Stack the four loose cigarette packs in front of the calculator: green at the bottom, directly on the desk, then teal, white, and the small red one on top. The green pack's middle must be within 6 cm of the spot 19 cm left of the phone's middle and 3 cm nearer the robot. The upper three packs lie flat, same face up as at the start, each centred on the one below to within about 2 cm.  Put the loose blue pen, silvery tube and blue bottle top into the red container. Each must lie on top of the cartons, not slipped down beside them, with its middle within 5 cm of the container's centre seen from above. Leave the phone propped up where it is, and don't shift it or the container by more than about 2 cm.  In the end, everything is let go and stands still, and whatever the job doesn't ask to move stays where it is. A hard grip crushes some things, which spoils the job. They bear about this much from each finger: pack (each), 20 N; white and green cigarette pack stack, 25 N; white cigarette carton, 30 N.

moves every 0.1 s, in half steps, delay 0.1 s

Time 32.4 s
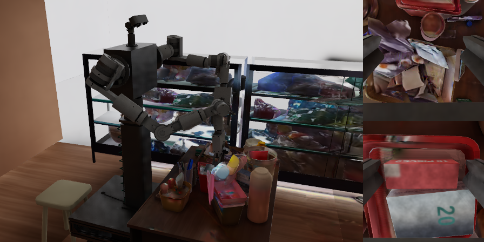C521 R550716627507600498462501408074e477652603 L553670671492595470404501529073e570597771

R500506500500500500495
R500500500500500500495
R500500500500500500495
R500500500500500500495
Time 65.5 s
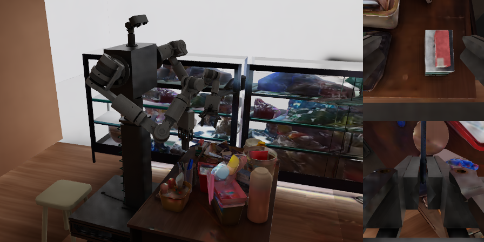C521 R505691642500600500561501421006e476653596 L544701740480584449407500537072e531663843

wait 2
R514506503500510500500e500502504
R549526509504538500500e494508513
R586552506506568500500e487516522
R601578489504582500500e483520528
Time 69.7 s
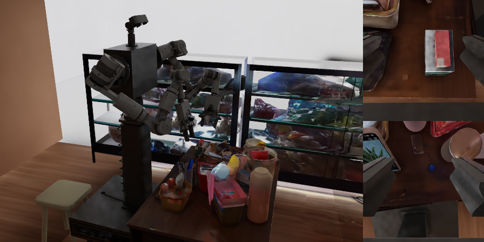C521 R512688668523597489456500410055e470656631 L544701740480584449407500537072e531663843

hold
hold
R500518500503506503500e493508494
R501568497510518509500e472526478
R495624491515532518500e449546462
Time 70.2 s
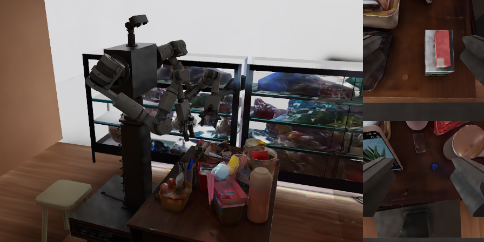C521 R513691668521597490453501412055e468658630 L544701740480584449407500537072e531663843

R480662482517542523500e433554453
R465672477516544524500e425552449
R457652476512540521500e432542457
R467598481507526512500e454526470
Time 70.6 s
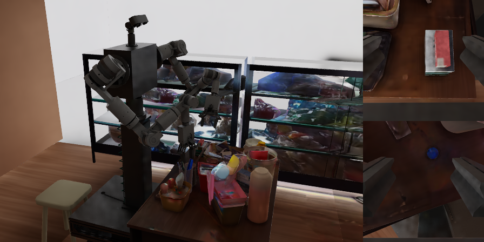C521 R508724665504600498428501430055e456668622 L544701740480584449407500537072e531663843

R486538490502510506500e481510488
R499506498
hold
hold
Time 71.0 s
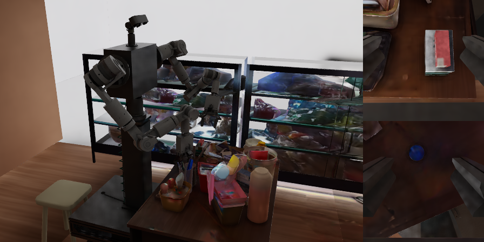C521 R505733662499600500422499437055e451670618 L544701740480584449407500537072e531663843

hold
R503504501499490496495
R504508500498480494495
R504510500497478497491
R504512500497478497491
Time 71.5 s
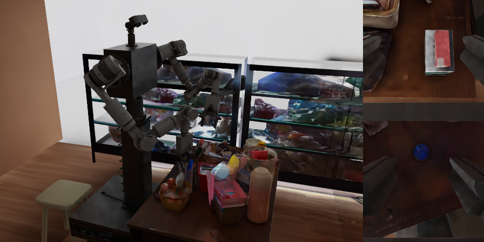C521 R506734663502600499429501430049e451671618 L544701740480584449407500537072e531663843

R504512500496478495491
R506510500496478495491
R506510500496478495492e512496481
R504510500496478495494e514496480
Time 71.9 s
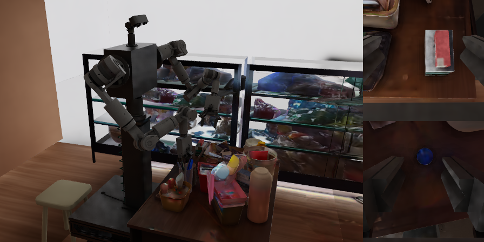C521 R507736663505600497442501419035e452671616 L544701740480584449407500537072e531663843

R504516499497488499500
R506522498
R504520499
R501516497
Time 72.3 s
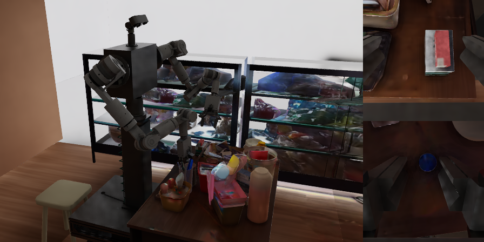C521 R508740663507600496448500415031e453670613 L544701740480584449407500537072e531663843

R501514497
R502514499
R500510500500500500495
R500506500500500500495
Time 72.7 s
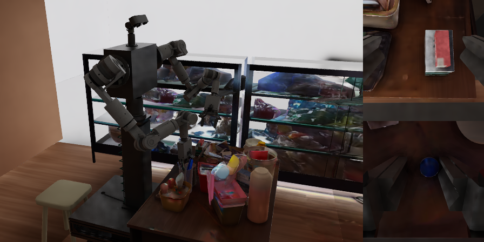C521 R508743663507600496448500415029e452670613 L544701740480584449407500537072e531663843

R500504500500500500491
R499502498500500500491
R499500498500500500491
R500500500500500500492
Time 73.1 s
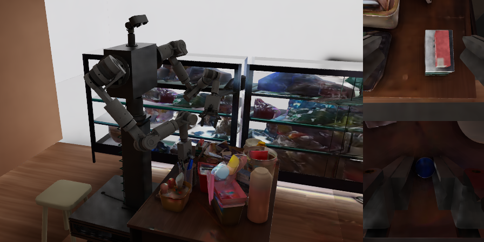C521 R508743663507600496448500414017e452671613 L544701740480584449407500537072e531663843

R501500502500500500493
R500500500500500500494
R502502499500500500495
R502500499500500500495
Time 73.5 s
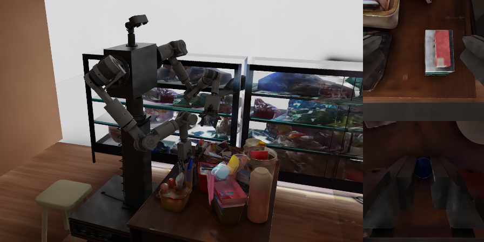C521 R508743663507600496449500414013e452671613 L544701740480584449407500537072e531663843

R501500502500500500506
R501480504
R503458507
R502432512
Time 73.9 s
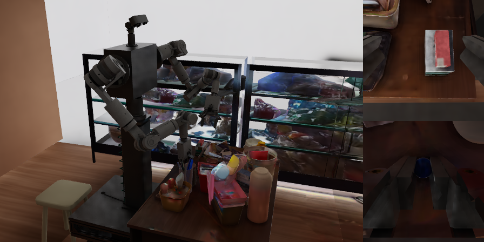C521 R508741663507600495449499414013e454670613 L544701740480584449407500537072e531663843

R504410516
R508398514e549472511
R509396512499504498500e554466514
R522406490499512498500
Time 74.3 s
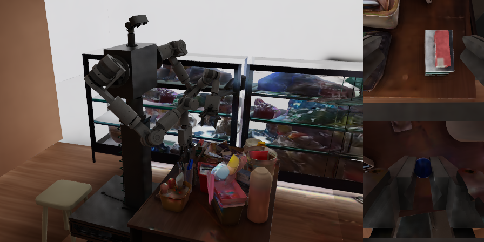C521 R509722665507600495448499415013e461665616 L544701740480584449407500537072e531663843

R532416471502518499500
R527444470500516500500
R520470475500512500500
R511486485500508500500
